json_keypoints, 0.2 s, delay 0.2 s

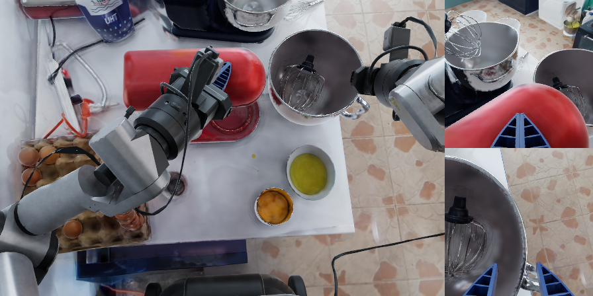R 500 -362 209, 45 -5 -89, -20 -98 -5, 36. L 498 -47 325, 70 -57 -43, -63 -78 0, 0. Camera 188 -21 1005, 22 -1 -98, -7 -100 0
{"right": {"points": [445.3, -356.5, 316.1, 505.0, -334.9, 210.6, 494.1, -389.3, 207.9]}, "left": {"points": [413.4, 21.1, 376.5, 491.6, -54.5, 325.0, 504.1, -38.9, 325.0]}}

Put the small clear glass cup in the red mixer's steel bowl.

{"right": {"points": [424.5, -337.9, 317.1, 484.1, -311.5, 212.5, 477.2, -367.2, 209.6]}, "left": {"points": [415.4, 29.1, 396.5, 491.7, -43.0, 337.5, 504.0, -27.2, 337.5]}}
